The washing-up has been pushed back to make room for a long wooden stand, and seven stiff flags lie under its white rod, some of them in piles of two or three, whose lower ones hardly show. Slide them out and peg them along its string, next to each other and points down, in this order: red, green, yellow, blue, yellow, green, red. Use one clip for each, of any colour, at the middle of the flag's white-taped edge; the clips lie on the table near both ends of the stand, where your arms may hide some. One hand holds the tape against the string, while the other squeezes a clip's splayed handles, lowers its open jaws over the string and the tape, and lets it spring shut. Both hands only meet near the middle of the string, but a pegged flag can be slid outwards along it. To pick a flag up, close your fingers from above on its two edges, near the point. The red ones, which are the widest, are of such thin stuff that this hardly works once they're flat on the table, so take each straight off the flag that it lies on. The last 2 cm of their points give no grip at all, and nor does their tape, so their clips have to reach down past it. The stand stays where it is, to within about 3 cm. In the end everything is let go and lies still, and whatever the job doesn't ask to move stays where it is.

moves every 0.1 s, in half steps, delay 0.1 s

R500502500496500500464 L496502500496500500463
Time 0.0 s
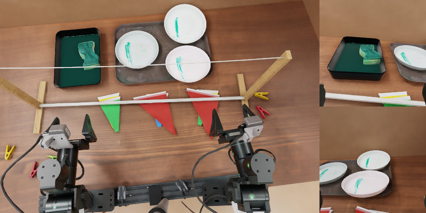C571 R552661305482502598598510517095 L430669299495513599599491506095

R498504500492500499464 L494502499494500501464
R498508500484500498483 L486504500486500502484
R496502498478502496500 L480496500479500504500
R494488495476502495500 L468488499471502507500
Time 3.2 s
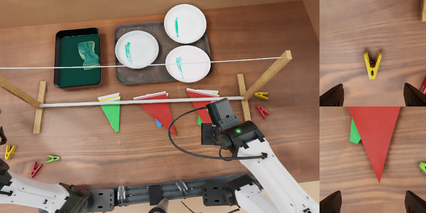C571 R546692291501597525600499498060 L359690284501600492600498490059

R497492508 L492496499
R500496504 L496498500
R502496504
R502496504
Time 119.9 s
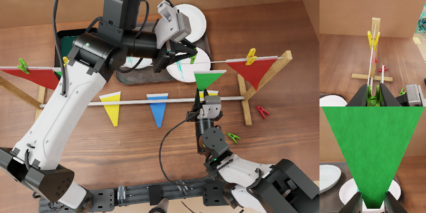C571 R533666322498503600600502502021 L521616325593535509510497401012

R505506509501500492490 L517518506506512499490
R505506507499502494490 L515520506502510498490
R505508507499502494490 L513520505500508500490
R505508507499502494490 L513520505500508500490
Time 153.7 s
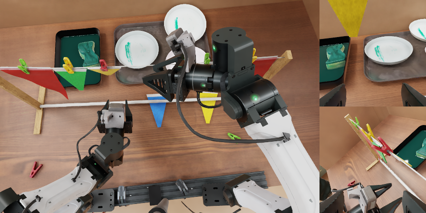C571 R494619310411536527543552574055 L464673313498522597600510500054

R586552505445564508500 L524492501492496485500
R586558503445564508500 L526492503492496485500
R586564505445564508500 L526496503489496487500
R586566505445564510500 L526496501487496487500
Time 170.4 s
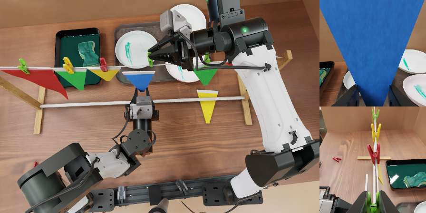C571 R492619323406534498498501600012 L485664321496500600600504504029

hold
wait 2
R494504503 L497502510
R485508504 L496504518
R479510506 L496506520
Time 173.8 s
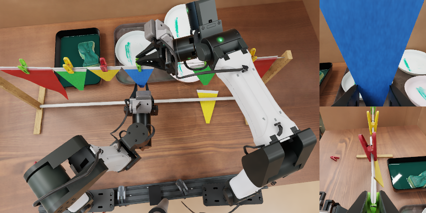C571 R483629326406534496497503600012 L484665325497500600600505503028

R499490488
R499490490
R499490490
R499490490
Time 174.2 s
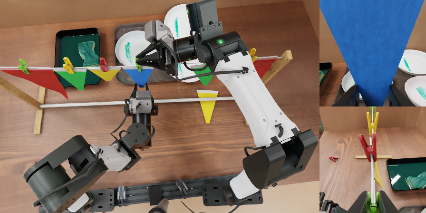C571 R483629326406534497498502600012 L484665325497500600600505503028

R499490490
R499490490
R499490490
R499490490
R499490490
R501490494
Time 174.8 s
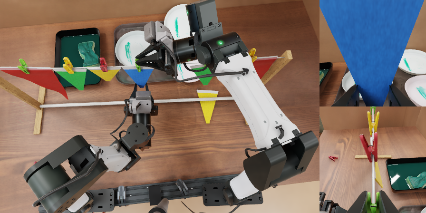C571 R483629325406534497498501600012 L484666325497500600600505503028

R500490496
R500490496
R500490496
R500490496
R500492496
R500494498
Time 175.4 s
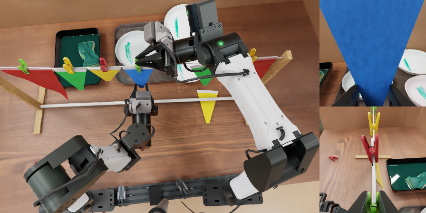C571 R483629324406534498498501600012 L484666325497500600600505503028

hold
hold
hold
R500498500500500500537
R500498500500500500537
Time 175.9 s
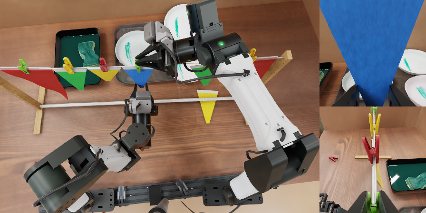C571 R483628324406534497498501600018 L484666325497500600600505503028

R500498502500500500524
hold
R502500504
R502500504
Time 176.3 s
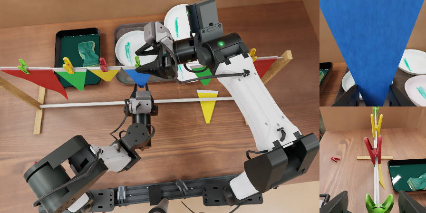C571 R483628324406533496497502600048 L484666325497500600600505503028

R504488504 L500498500500500500526
R506478505 L500498500500500500526
R509458509 L499498490500500500516
R511450513 L500498480
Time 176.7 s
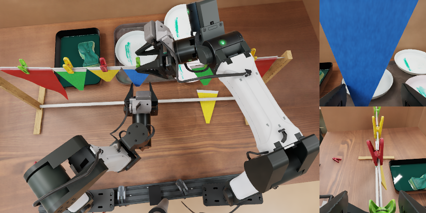C571 R483626323406534496497503600048 L484666325497500600600505503053

R521450510 L499496458
R529458509 L500494440
R540474506500508496529 L491496451498496500506
R544484503499512494529 L481502470494494503506
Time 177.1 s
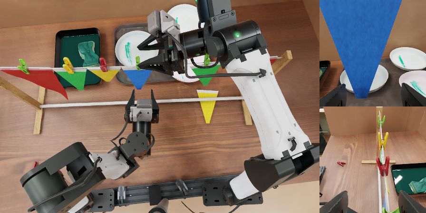C571 R487615320406534496497503600055 L485666318501500600600505499055

R543504491493522487514 L471508485487494505500
R545504479496530483500 L469510489486498502500
R548518469490536479500 L465506490484500500500
R549536473484540476500 L467508492482502498500
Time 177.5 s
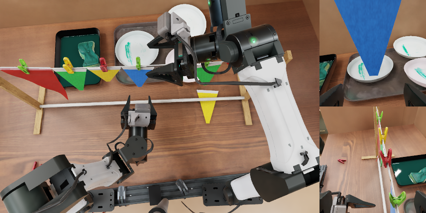C571 R492613315408538502505506600077 L482668315500509600599513499059

R548560483478544476500 L464510498482502496500
R549570489477546475500 L464512498480504496500
R551576491477546475500 L462518498478506498500
R553576492478546476500 L460518498476508495500
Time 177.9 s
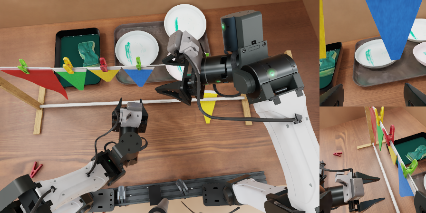C571 R499618308413548515524513596077 L474671313499522598598517497059

R553580494478546476500 L460522496474508497500
R555584496478546476500 L458526494472508499500
R554588500478546476500 L457526491470508499500
R554590502480546476500 L455524491468508499500
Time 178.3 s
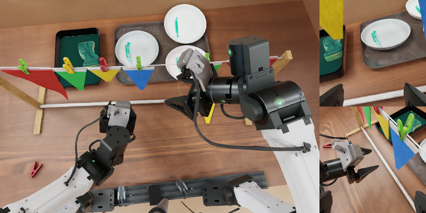C571 R507628303423558526543519588077 L465675311499538592598521493059

R556592506480546476500 L455520489468508499500
R556594506480546476500 L455514489468508499500
R555596508480546476500 L453506487466510500500
R557598508480546476500 L451500485466512502500
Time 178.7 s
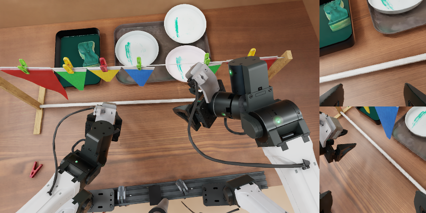C571 R514639301435568534562522575077 L452684306496560580597522488059

R557598508480546476500 L446498480464512502500
R559598510480546476500 L441498473461514504500
R559596510482546476500 L435498469459516506500
R559596510482546476500 L431496468457518505500
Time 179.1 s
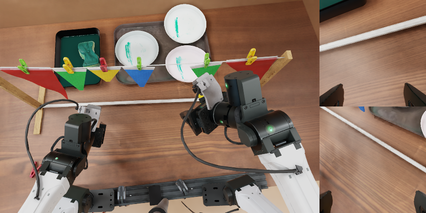C571 R522653300449577538578522559077 L438689298492580559596522483059

R561596511482546476500 L427496466457520505500
R561596511482546476500 L423500466455520505500
R563594509482544476500 L419502463457522505500
R563594509482546476500 L414502463457522505500
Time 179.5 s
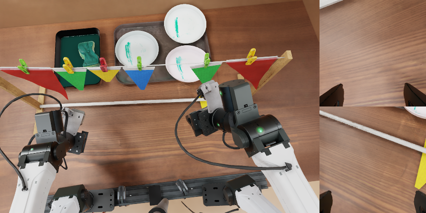C571 R529665300463585539589520541077 L423692288491594533596517477059

R565594511482546476500 L406504456455522505500
R567596511481546474500 L399506451453524505500
R569596511479546474500 L391508444451524505500
R569594511479548472500 L382508437451524507500
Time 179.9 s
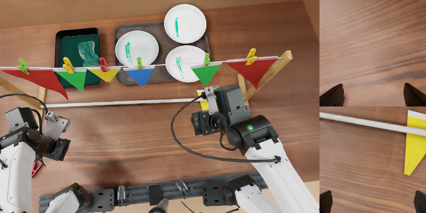C571 R535677301477590537596515522077 L409695278494600506595507469059

R567590513481546474500 L392506442455522507500
R565586513481544474500 L403502447459522508500
R557570508484536476500 L425498464469518507500
R550556505488528481500 L441496473477514506500
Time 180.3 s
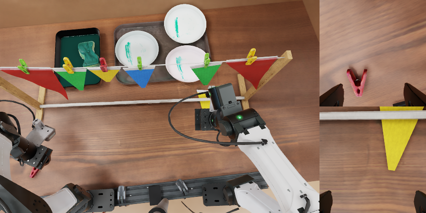C571 R541688303492595531600508503077 L395698269494599485592500462059

R540538500494518485500 L461494486485510504500
R534530498495512487500 L473492493489506505500
R529526495495510487500 L480492498494504503500
R526524497495508487500 L482494500
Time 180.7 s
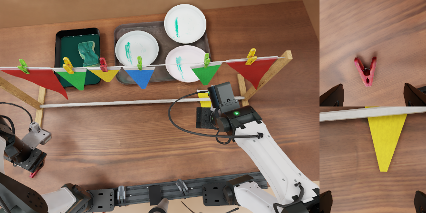C571 R544691304496596529600505496077 L391698267491597479591499458059

R525524497495508487500 L484494502
R525524495495506489500 L484494502
R521520494495506491500 L486496500
R514512498497504494500 L492498499
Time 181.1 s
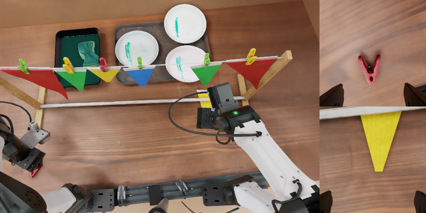C571 R545693303500596528600502493077 L389697267491597478590499457059

R506506501 L496498500
R504502500
hold
hold
